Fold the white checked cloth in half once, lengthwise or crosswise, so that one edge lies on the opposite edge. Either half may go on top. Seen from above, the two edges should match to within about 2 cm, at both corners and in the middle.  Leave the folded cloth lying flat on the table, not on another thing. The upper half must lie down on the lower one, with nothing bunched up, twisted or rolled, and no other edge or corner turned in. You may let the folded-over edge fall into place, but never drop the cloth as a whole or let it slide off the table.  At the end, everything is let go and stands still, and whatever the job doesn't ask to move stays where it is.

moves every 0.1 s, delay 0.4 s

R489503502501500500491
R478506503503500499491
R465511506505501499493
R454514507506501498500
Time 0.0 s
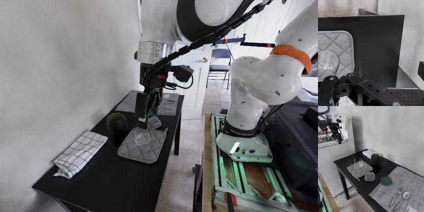C533 R487568327485597479470475408089e610468350

R447516507507501497500
R444517506507501496500
R442518505507501496500
R441518504506502497500
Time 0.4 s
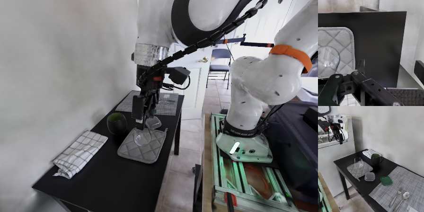C533 R480570329484597483470479407080e601465350

R455514502504501497500
R456514502504501498500
R455514503505501498500
R450515504506502498500
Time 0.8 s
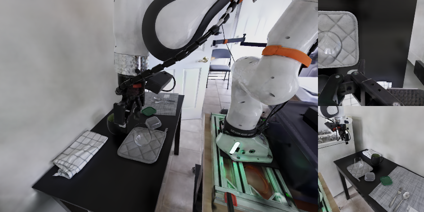C533 R467575332487599490469486406079e585462349

R459512502504502498500
R456514502504502498500
R454516504505502498500
R449517505506502499500
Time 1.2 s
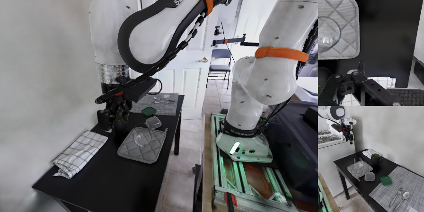C533 R458579333488599495468491406079e572462350

R459514502504501499500
R457516502504501498500
R455517504505502498500
R451519506506502498500
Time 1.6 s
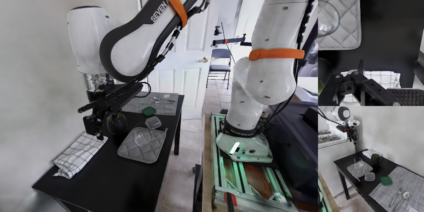C533 R447583335489599500467496406079e559464353

R460516506505502497500
R459517506505502497500
R457518506506502497500
R453519507507502497500
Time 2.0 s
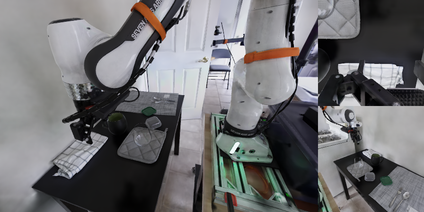C533 R436588336489599504467500406079e547469355

R460516505506502497500
R459519505506502497500
R456520506507502497500
R452521507508502497500
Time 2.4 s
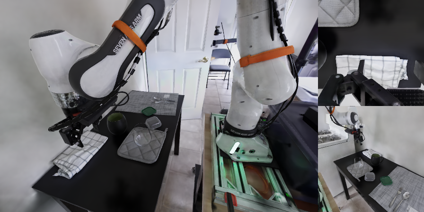C533 R424594338491599508466505406079e534476357

R458518506507502498500
R457520506507502498500
R455521507507502498500
R452522508508502498500
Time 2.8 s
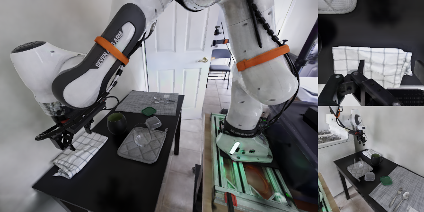C533 R416598339493599512466509407079e525482356

R457519507507501498500
R460519506507501498500
R464516506507501498500
R467513506507501499500
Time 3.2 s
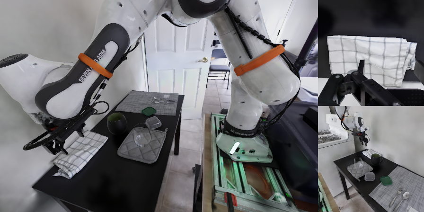C533 R404605341495598517465514407079e515493355

R474508504505501499500
R478507504505500499500
R480505504505500499500
R482504505505500499500
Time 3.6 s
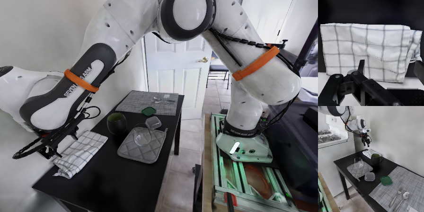C533 R397610342497598520464518408079e509502353

R483504504505499499500
R484504504505499499500
R484503504504499499500
R484503505504499499500
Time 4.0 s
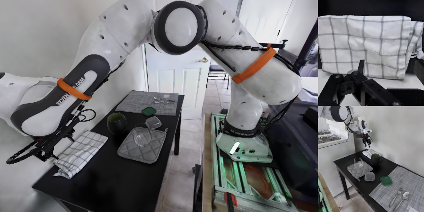C533 R392613342497597522463520409079e505510351

R486502505504499499500
R489501504504499499500
R492499503503498500500
R494498502503498500500
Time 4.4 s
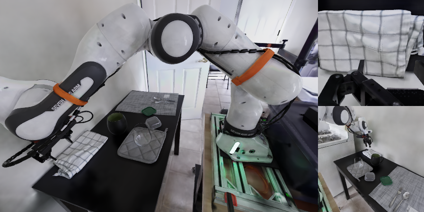C533 R389614343498597524463521410079e503514350

R495497503503498500500
R495497503503498500500
R496498503503499499500
R498499502
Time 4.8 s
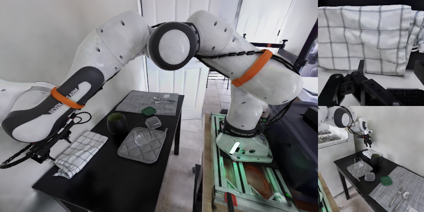C533 R388615343498597524462521410079e503517349

hold
hold
hold
hold
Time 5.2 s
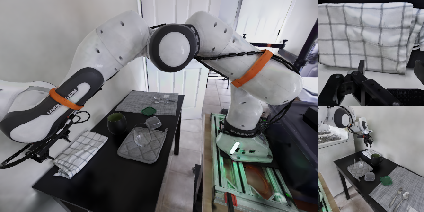C533 R387614343498596526464524410079e502518349

hold
hold
hold
R502509497
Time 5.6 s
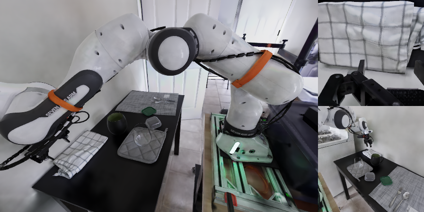C533 R387615344498596527464525410079e502519348

R504519495
R506529493499499499500
R505535492
R503532493
R500528494
R499522496
R498518497
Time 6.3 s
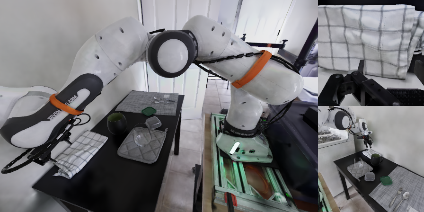C533 R389622342501596527465525410079e501522348

R497515497
R497510497
R497509498
R496509498
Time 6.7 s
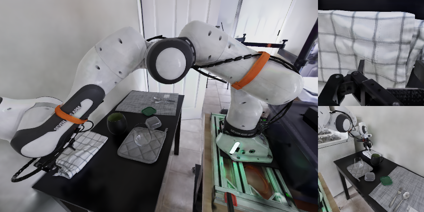C533 R390628342501596526466525409079e500525347

R496510498500502502500
R496509498500502502500
R495509497500502503500
R496508497499502503500
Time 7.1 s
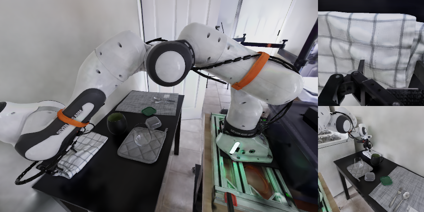C533 R390631342501596526467525409079e500526347

R496506497499502503460
R496505498499502503460
R496505497499502503460
R497507496499502502460
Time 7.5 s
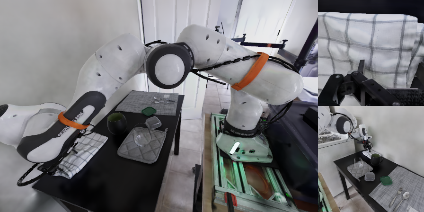C533 R390632342501596527467526409078e500527347

R499509499499502502460
R500510502499502501460
R500510502499503501460
R500510502499502501460
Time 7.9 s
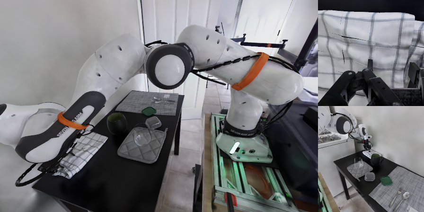C533 R389631340500596527467525409049e500527347

R500509502
R500508501
R500508501
R500508501
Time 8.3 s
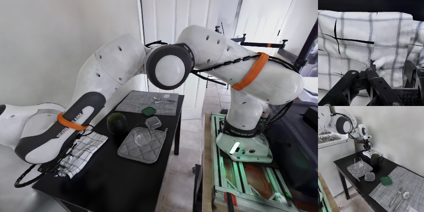C533 R389632341500596527466525409048e500528346

R500508501
R500508501
R500508501
R500508501
R500508501
R500508501
R500508501
R500508501
R500498500
R500488499
R500472493498501502490
R501457486497501502490
R502440475495501503490
R503428465493501503490
R509424456491501502490
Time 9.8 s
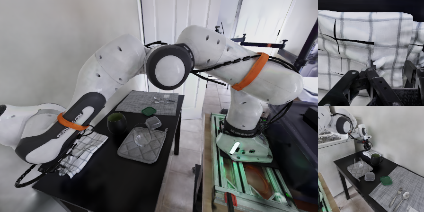C533 R389631340500596527466525409048e500526346

R515426452491500500490
R518432452491500499490
R519439455492500499490
R518449462492500499490
